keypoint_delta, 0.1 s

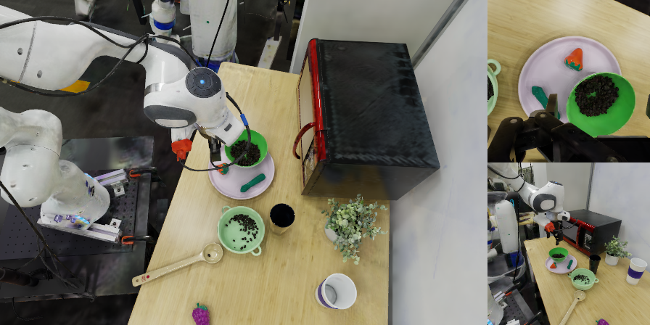R -81 816 490, -1 98 18, -10 -18 98, 88. Camera 1056, 0 89 46, 100 -1 0

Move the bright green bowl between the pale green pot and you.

R577580482494505529499481524
